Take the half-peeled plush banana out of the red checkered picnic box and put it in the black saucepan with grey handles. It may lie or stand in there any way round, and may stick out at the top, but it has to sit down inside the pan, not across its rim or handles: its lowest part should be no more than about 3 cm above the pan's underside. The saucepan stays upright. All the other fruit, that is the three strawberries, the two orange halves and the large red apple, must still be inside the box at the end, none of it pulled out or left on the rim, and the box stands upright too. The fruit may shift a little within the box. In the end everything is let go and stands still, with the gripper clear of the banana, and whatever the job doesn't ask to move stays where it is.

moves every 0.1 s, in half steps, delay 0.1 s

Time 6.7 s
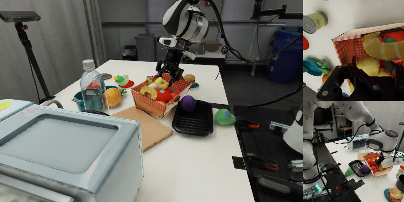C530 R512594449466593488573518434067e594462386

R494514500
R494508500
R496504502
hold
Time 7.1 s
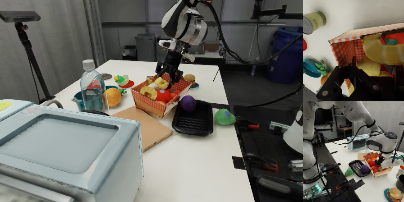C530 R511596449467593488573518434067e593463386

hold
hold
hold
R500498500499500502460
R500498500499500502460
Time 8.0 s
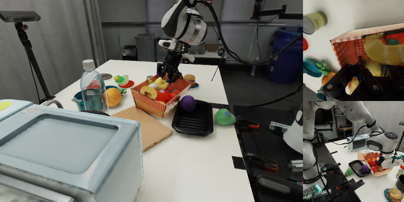C530 R511596449466593488573518434038e593463387

R500500497500500500462
R501500498500500500462
R501500498
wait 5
R507484495
R514468493
R519440490
R527412487
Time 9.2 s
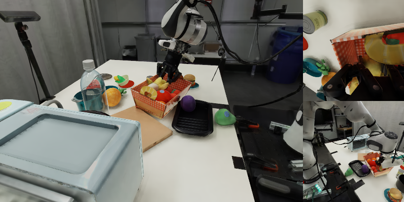C530 R511594449466593489573519435038e595462386

R534380485500500497490
R541358477500500494490
R544346486504496483490
R548342497511494472490
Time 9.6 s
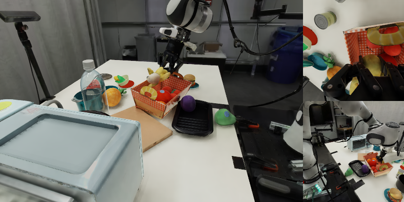C530 R513577451468595492575520437038e605457384

R547360525519492463490
R543380554523490459490
R538414575524492457490
R532440588524494457490
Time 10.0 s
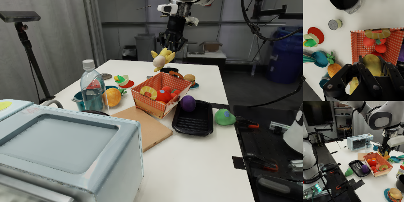C530 R519557456484599502583514445038e614453381

R524466579520496465490
R520480586521496463490
R521486595523496459490
R519490585521498463490
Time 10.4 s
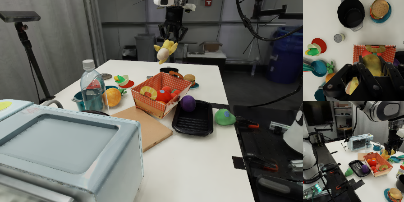C530 R522551466498599512587507452038e610455383

R518490592521498463490
R520492599524498460490
R521492589522498466490
R520498596523496464490
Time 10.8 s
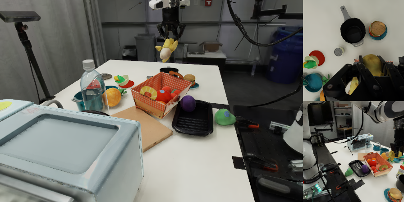C530 R523551478512597523590499456038e602458385

R523500602524494463490
R522500596521496463490
R523506602521496463490
R522512603523494464490
